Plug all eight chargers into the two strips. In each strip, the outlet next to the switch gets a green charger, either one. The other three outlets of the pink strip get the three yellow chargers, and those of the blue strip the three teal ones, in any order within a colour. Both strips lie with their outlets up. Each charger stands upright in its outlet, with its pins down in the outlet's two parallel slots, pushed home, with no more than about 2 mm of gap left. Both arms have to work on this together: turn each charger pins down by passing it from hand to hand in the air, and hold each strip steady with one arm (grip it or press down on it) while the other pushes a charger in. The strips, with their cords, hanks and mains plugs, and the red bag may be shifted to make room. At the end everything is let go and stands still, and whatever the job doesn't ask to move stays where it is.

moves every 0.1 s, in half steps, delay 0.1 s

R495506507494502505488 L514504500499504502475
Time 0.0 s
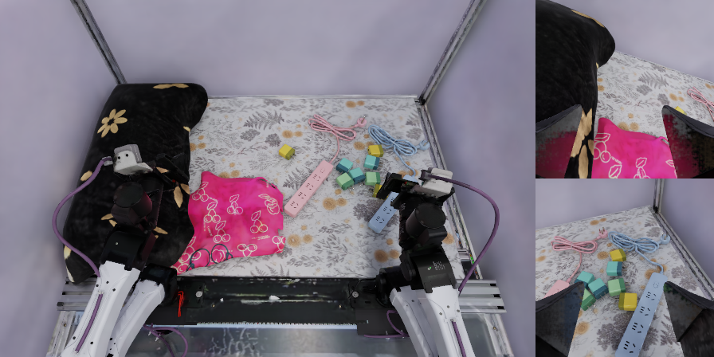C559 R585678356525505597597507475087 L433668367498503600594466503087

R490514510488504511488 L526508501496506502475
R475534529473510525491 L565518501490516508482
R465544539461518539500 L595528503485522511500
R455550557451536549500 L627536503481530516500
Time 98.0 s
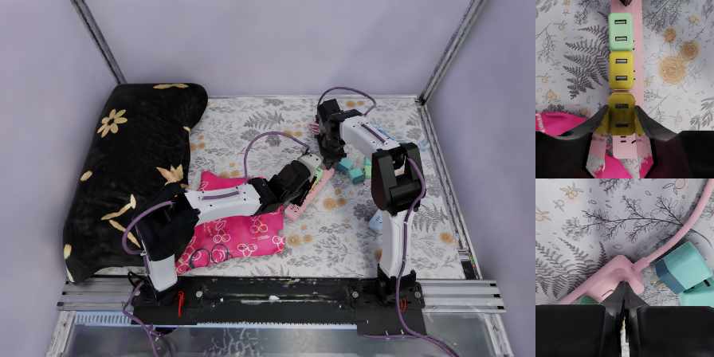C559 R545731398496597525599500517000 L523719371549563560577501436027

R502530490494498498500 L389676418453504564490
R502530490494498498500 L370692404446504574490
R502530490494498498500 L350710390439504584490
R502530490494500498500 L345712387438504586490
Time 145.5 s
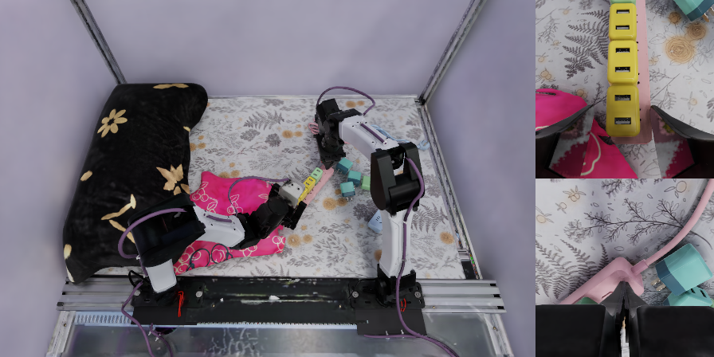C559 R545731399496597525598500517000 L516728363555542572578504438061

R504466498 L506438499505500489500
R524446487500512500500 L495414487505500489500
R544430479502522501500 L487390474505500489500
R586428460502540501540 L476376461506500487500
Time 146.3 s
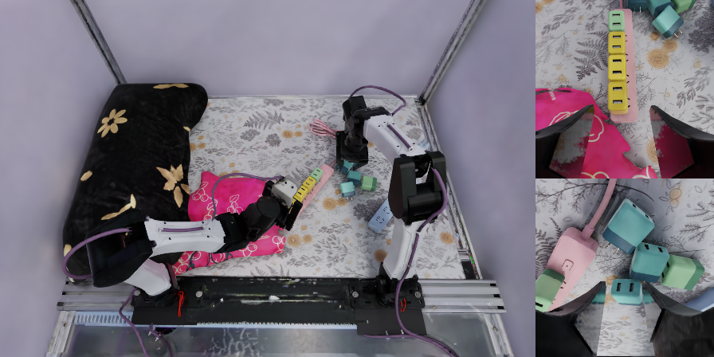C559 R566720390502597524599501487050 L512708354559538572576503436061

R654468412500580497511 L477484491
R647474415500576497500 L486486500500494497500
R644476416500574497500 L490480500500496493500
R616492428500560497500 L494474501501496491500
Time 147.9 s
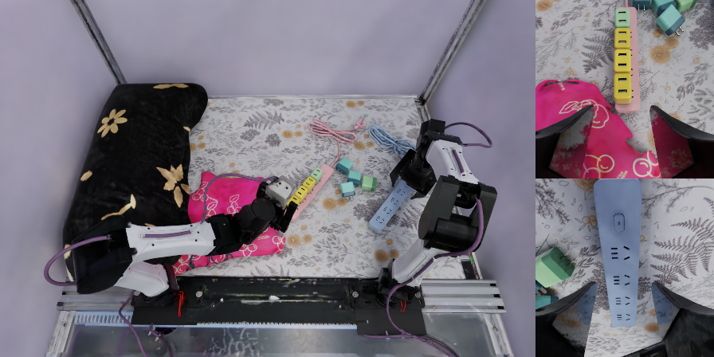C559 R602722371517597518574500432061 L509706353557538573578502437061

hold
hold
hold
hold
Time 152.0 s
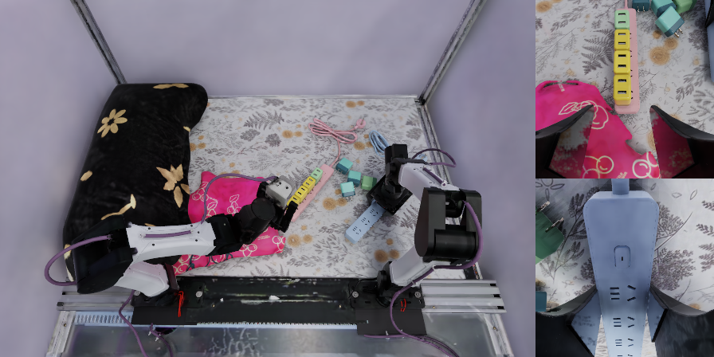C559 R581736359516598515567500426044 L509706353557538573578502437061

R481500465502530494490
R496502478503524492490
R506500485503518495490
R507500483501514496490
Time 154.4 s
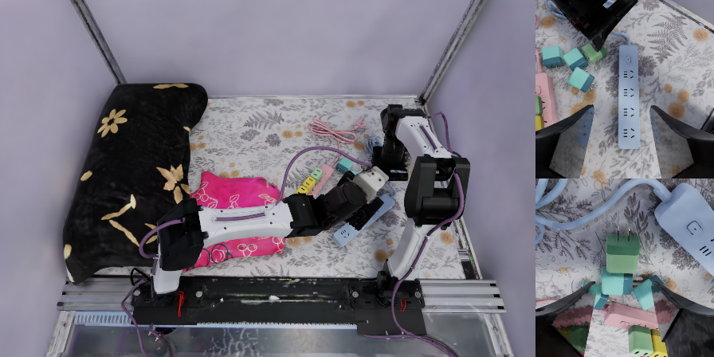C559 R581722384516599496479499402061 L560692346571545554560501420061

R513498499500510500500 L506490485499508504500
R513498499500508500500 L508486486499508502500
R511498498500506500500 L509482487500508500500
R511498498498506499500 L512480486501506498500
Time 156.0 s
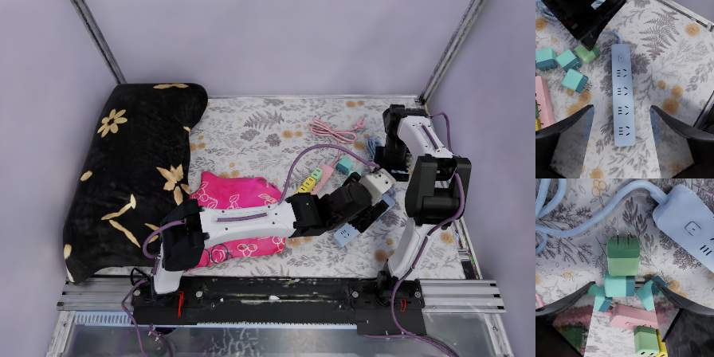C559 R583721384516599494475498403061 L561690344573546551557502418061

hold
R502506501
R503512500
R504528498501502498500
R506546495
R507568490
R506580487
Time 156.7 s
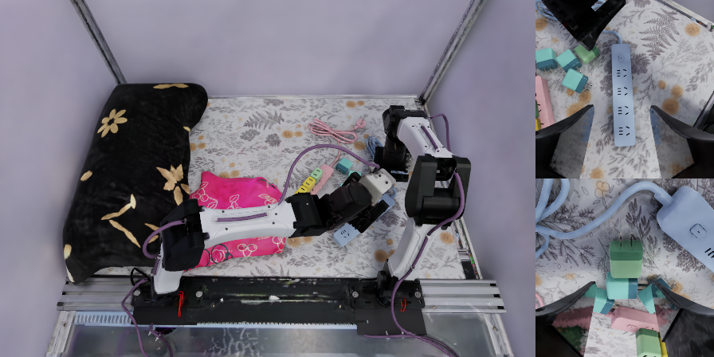C559 R583725383516599495474499403061 L561690344573546551557502418061

R505578493 L499500504503504500500
R503570500 L498500506506508499500
R502554501 L497504515516522499500
R502542501 L494508523523534499500
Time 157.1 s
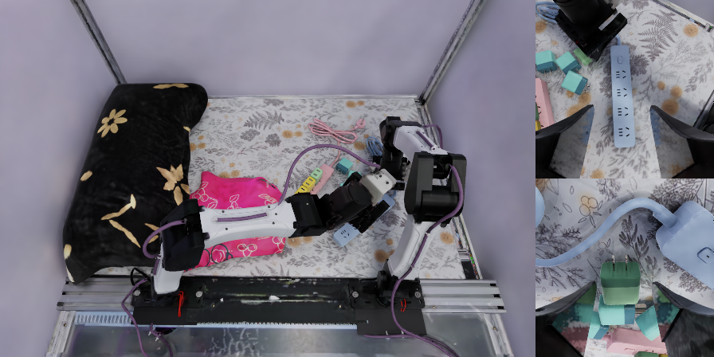C559 R583734383516598494474498403061 L562690344575545549554503416061

R501528498 L487510532536548498500
R502520494 L488490538545558492500
R501518491 L493468534555564485500
R501516488 L501448527562568478500
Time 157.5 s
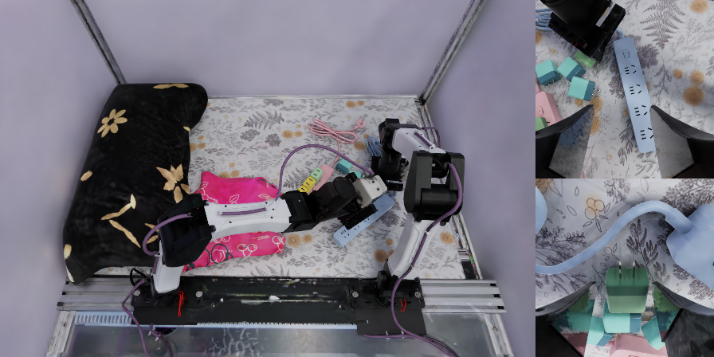C559 R584736384516599496474500403061 L559701352583542536531519407061

R500518486 L502440521570568473500
R500518486 L503440517574566471500
R502514487 L501444516577562471500
R502508494 L501448516578560469500
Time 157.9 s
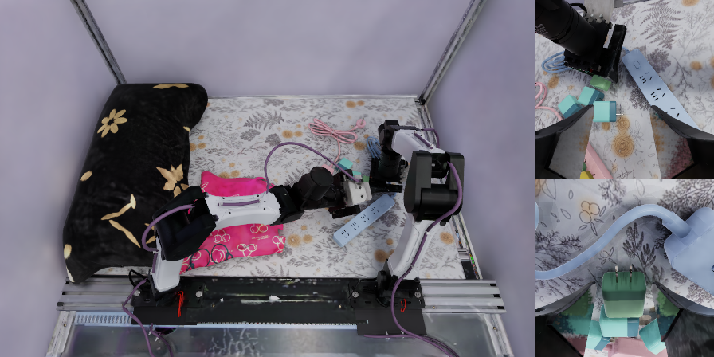C559 R583737383516598495474499403061 L558699357593528522510541409061

L500458514579556470500
L498478513580554473500
R500500500502500501460 L496500512580548476500
R500500500500500500460 L493510510579546477500
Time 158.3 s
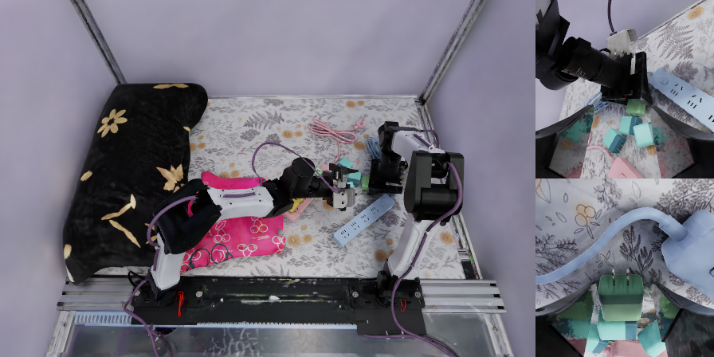C559 R584738383517599495474500404051 L558694363599510506498570428061

R500500497499500502460 L490506510580544476500
R499494494499500502460 L489502509582542474500
R498486496499500502460 L489498509583540472500
R500476497499500502460 L490492510584538471500
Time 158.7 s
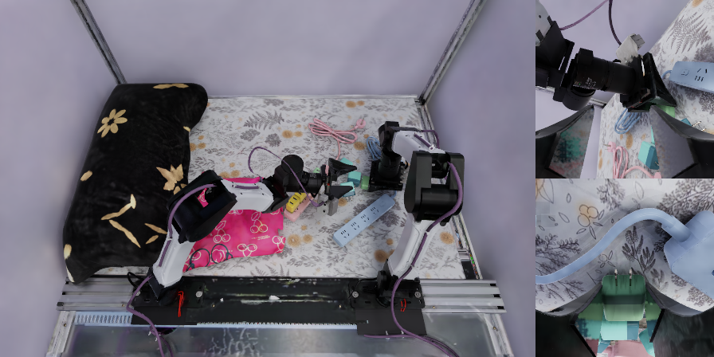C559 R584738383516599495474500404041 L557698367599501490495590457061

R500450497 L493482510583536468500
R498424499 L491478509583534468500
R498392496501486498490 L492482504570528473500
R495368497507472497490 L496490499558524480500
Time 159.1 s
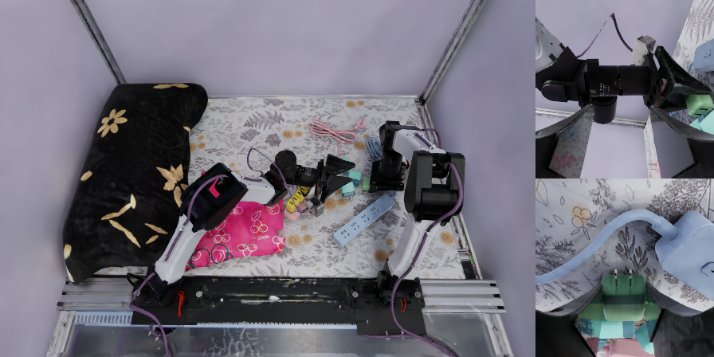C559 R584734382516598492473497404041 L557697371596493474506600494061

R492356477510444492490 L507494490538516488500
R489352460511422491490 L520496485523512492500
R488354448509402487490 L529500483511506498500
R482360441507388483490 L535504485
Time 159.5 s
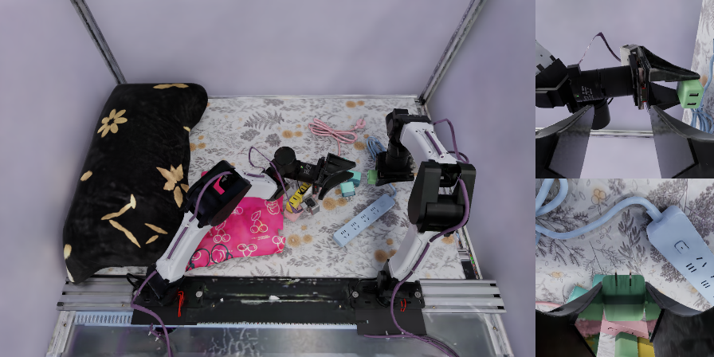C559 R584715377521598503505502400041 L558694371594491466514598511061

R480372442505386479490 L531510483
R483378444504388476490 L526516487495502507500
R487398456505408479490 L517522497491498509500
R490414469505426482490 L511526505490496510500
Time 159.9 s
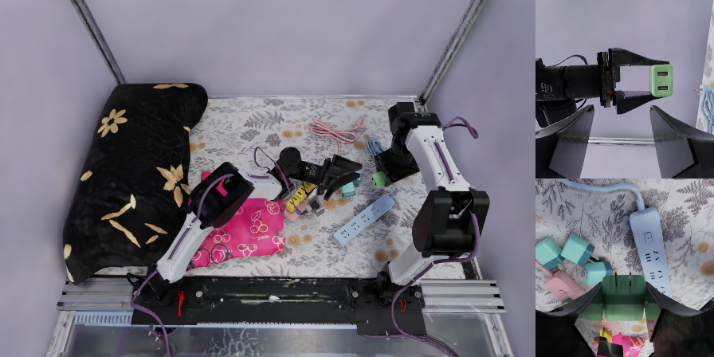C559 R582703369524596513546501411041 L561693368593490463516598514061

R494438484504452488490 L509524509490496510500
R493454495506468492490 L510524507491496509500
R493464503506480495490 L508522506491496509500
R491466506510486497490 L508520506493498507500
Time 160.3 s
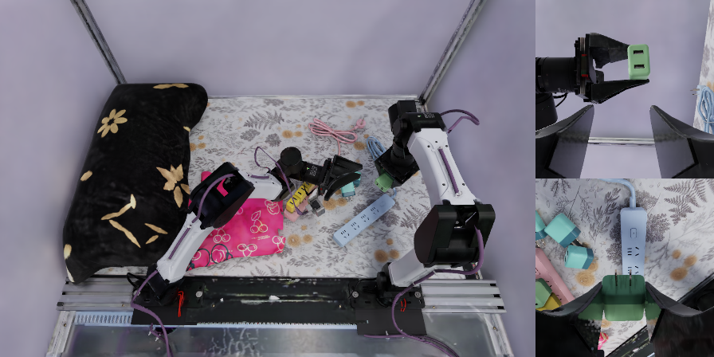C559 R582699366526595515560497420041 L561694368593491464514598512061

R491466506511490498490 L506514502494498505500
R491466509511490498490 L504508501
R493468507510492500490 L501504498
R495474507508496499490
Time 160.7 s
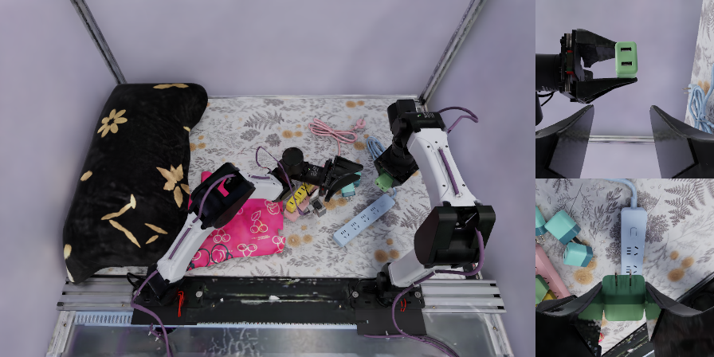C559 R581696367526595520564499423041 L562696369594493466511599510061

R499488502
hold
hold
hold
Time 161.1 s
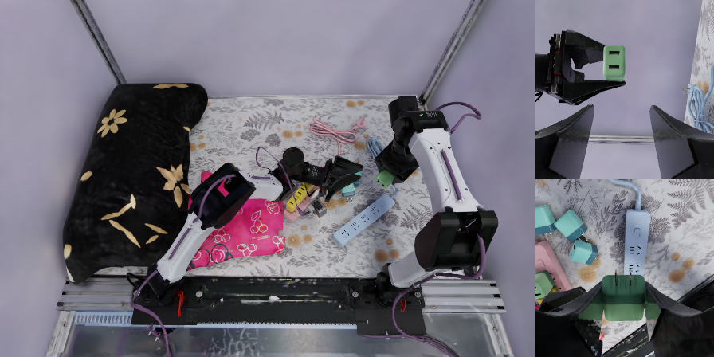C559 R581695367526594521564500423041 L562696369594493466511599510061

R500504500
R500504500
hold
hold
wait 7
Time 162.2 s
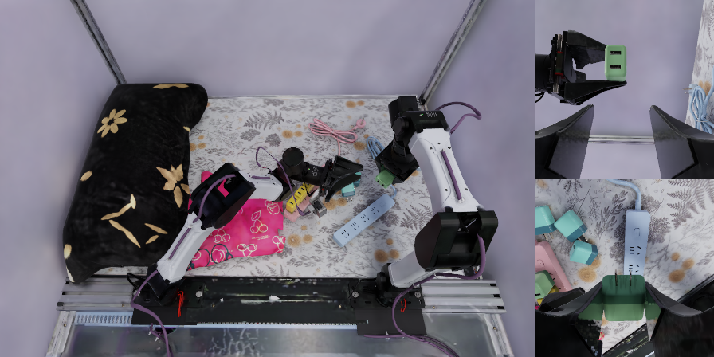C559 R581695367526594521564500423041 L562696369594493466512599510061

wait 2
L505500496
L507496493
L522490486501500498500
L538486478
L557482471
L571480472502498497500
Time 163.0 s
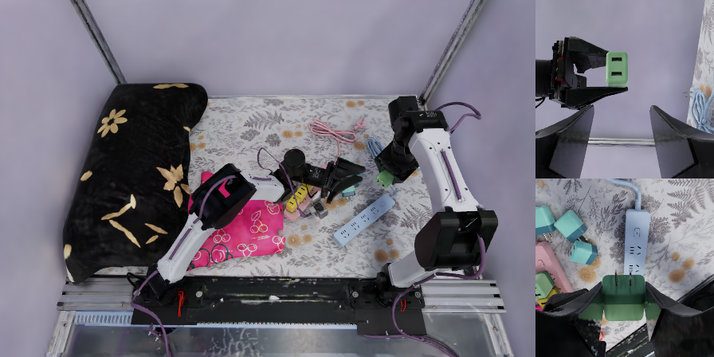C559 R581695367526594521564499423041 L565695365593492464512599510061

L574486481
L570496488500494500500
L556504497498492503481
L544502504498492503481
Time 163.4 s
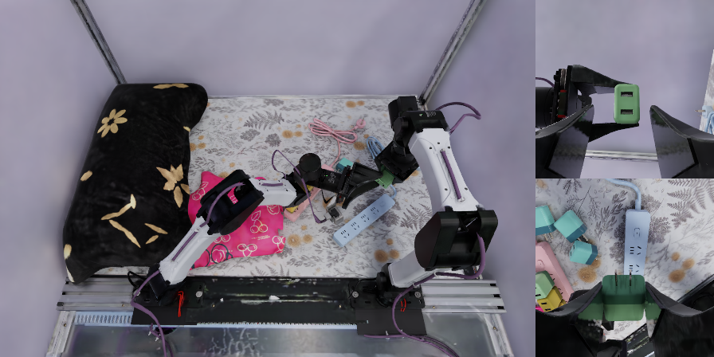C559 R581695367526594521564499423041 L575693360592491463515598511056

L529500508499492502487
L520498509500494500500
L515498510
L511498508
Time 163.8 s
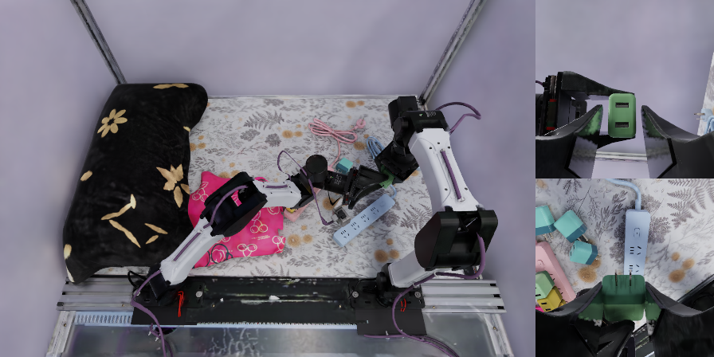C559 R581695367526594521564499423041 L577693360593491464514598510043

L511496508
L511494505
L509494504
L506498502
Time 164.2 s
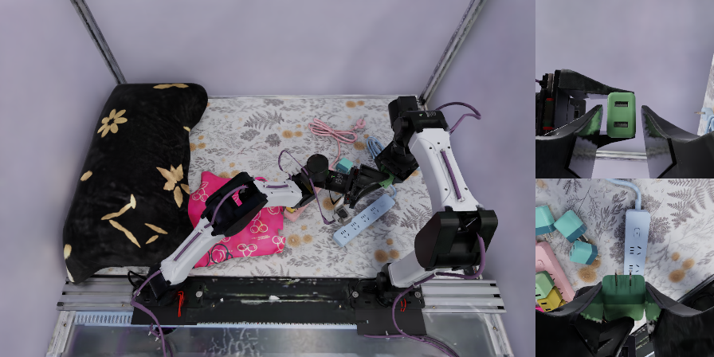C559 R581695367526594521564499423041 L578693361593491465514598511043

L503502500502500501460
L503502500502500501460
L500502500500500500470
L500498500500500500474
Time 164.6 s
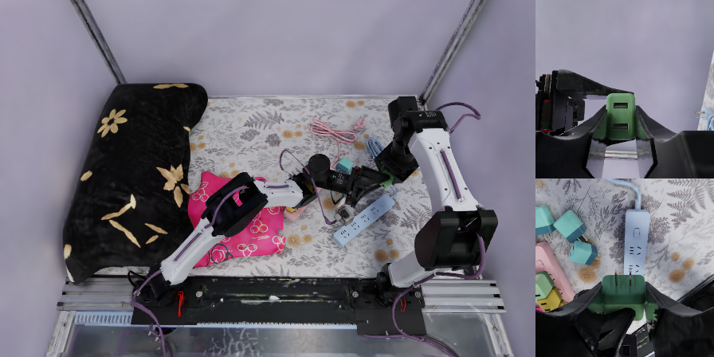C559 R581695367526594521564499423041 L579693361593491466513599511027

L500498500500500500474
L500498500500500500474
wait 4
R500500500499500502520
R500500500499500502520
R500500500499500502519
L498496499
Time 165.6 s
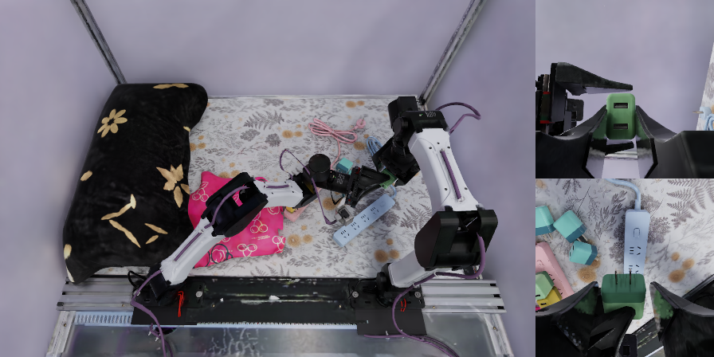C559 R581695367526594520564499423059 L579694361594492466512599510027

L498494499
L498492499
L498494499
R496484499 L498494499
R491470496 L498494499
R482438490 L498494499
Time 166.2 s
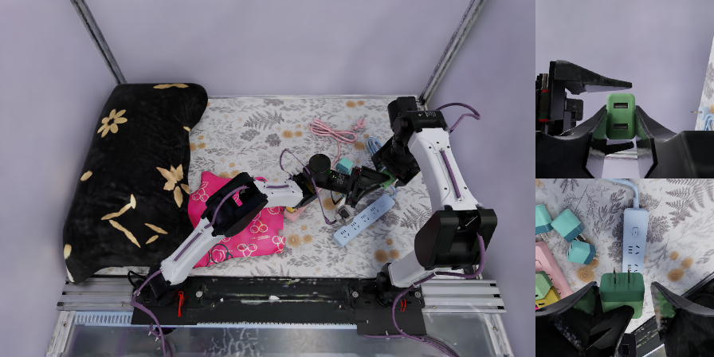C559 R581694366526595519564497423059 L579694361594492466512599510027

R475412487 L498494499
R474412484 L498494499
R478428480 L498494499
R506478487492498504500 L498496496492496501490
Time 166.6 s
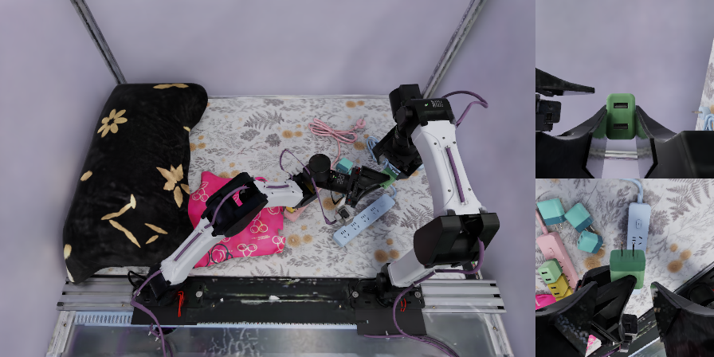C559 R578682366525594522564501424059 L579693361594492466512599511027

R529516503487494508500 L496498495480492508490
R556564522482488515500 L494504491456484518490
R574598534482484519500 L490504483434478527490
R564634535481476523460 L487490481418468530490
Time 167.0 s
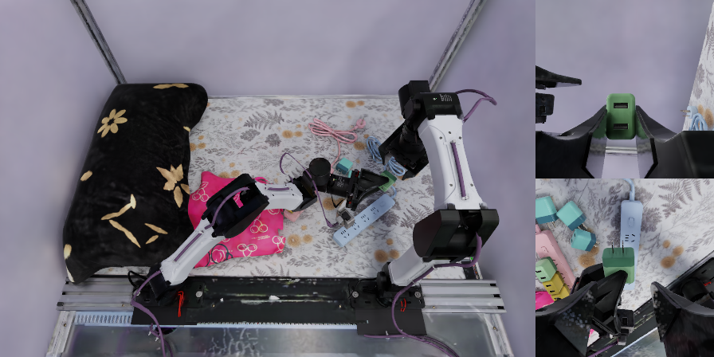C559 R586688366521597513564496423059 L579699360596495472505600497027

R549650534484470526460 L487474484409462532490
R525652530490470525460 L487476491402456532490
R515648528497472522478 L485496497395452534490
R506624523504480515483 L482522502391446534490
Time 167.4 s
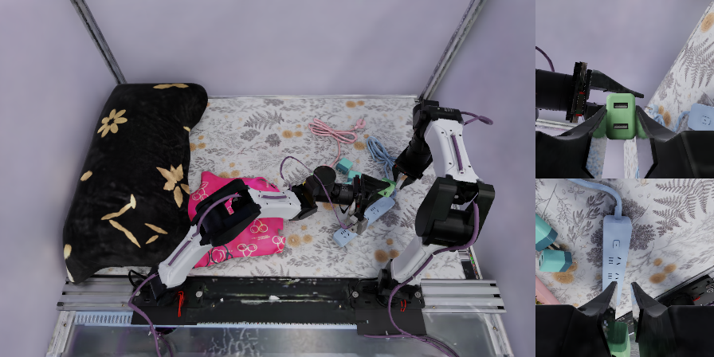C559 R592712367509600500572494431003 L579694356599499490496591459027

R501602523509484511500 L482540502390444535490
R502564526513490506500 L480546501391438531490
R503538524512494504500 L481542499393434528490
R502520521510498502500 L484526501399428519490
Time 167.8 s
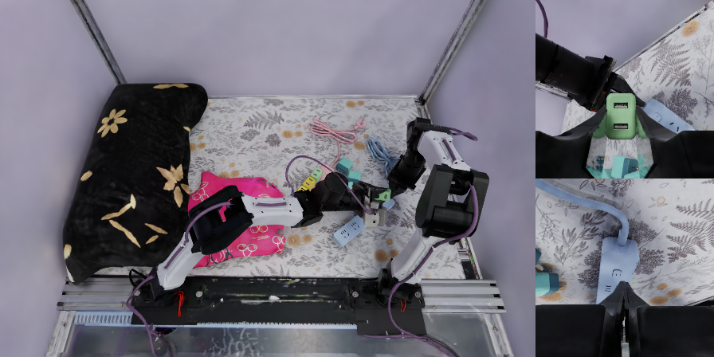C559 R592725368505600501576497435000 L578703354597518514500561421027

R502512511508498503500 L489506502404424511490
R501508506 L491500506410418503490
R499508502 L491514506414414501490
R500506500 L490536510424420501490
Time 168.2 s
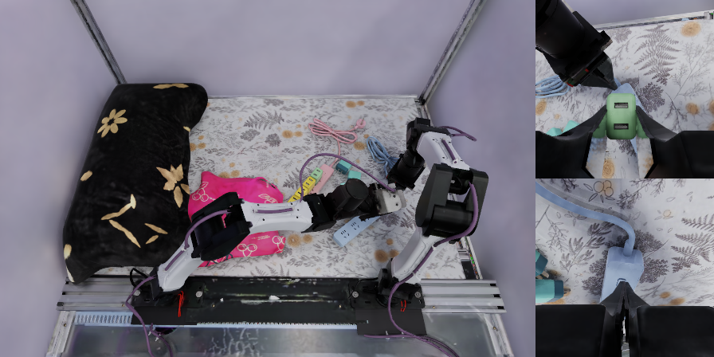C559 R593725369505600503576498435000 L579701353588531536529526408027

R500506500 L491566513434426503490
R500504500 L486594520451446507490
L484600526466460510490
L487580525478476507490
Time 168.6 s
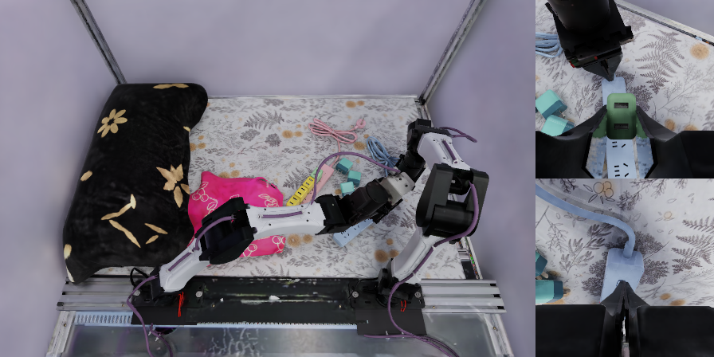C559 R593726369504600504576500436000 L580709354576541551554505416027

L496552524488486504490
L498522520493492500490
L501506516495494497490
L500502514497494498490
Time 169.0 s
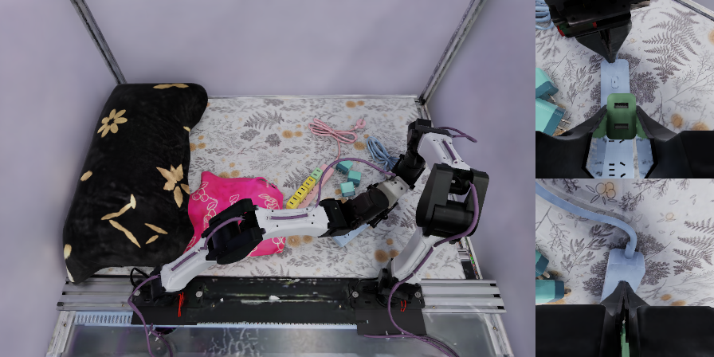C559 R593726369503600504577500436000 L579715355572545552557503418027

L499502516497494498490
L499502516
L500504514
L498504513
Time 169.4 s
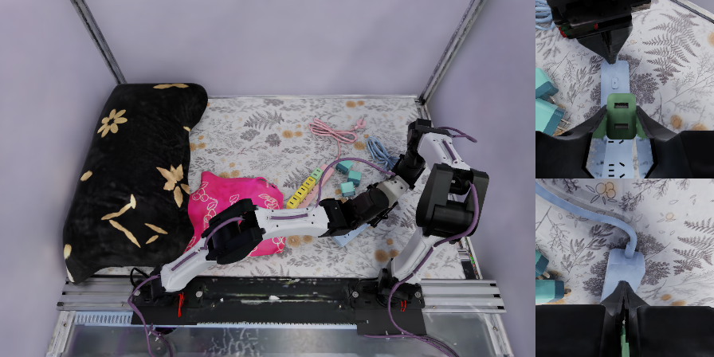C559 R593726369503600504577500436000 L580715355572545553558502419027

L498504513
L496506512
L497504508
L496504502
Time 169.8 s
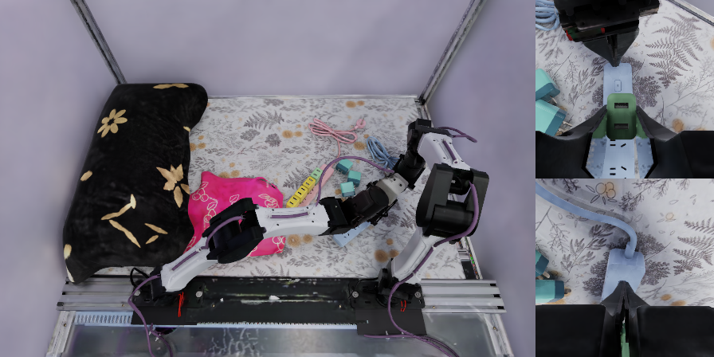C559 R593726369503600504577500436000 L580715357572544554560501420027

L500502497
L501500496
L501500496
hold
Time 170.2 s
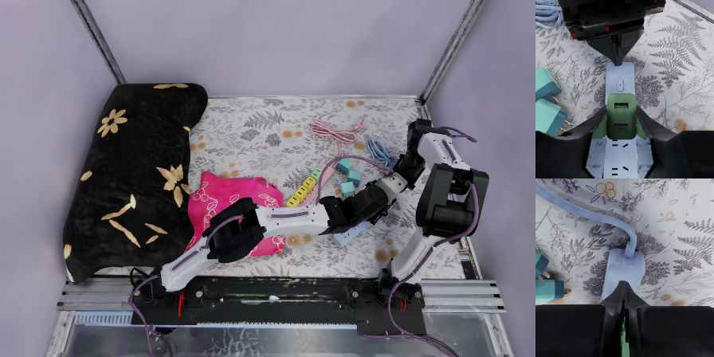C559 R593726369503600504577500436000 L579715357571545554560501420027

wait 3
R501504498 L500500500
R500508497 L499502502
R500520497 L497508508
R500528500 L496512509
R501534506 L494516513
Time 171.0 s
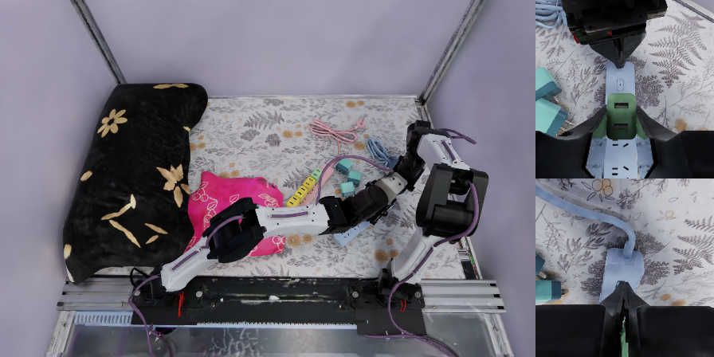C559 R592728368503600503577499436000 L579715357571545554560501420027

R503536507 L493522517
R503532507501502498500 L493524517
R503526507 L492526514
R503520507 L494528508
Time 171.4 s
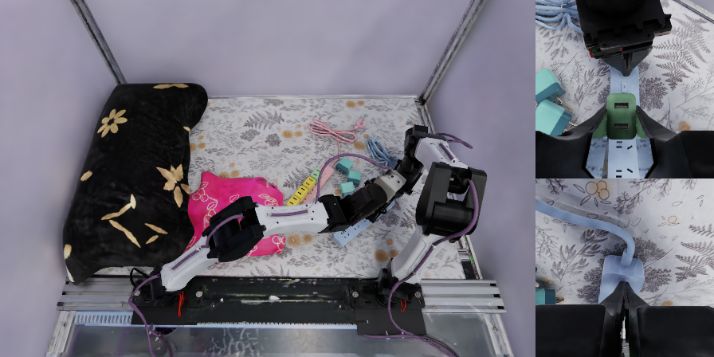C559 R592731368503600502577499436000 L579715359571544555561501421027

R503522507 L495526504
R503522507 L497524500
R503522507 L497522500
R503522507 L497522500
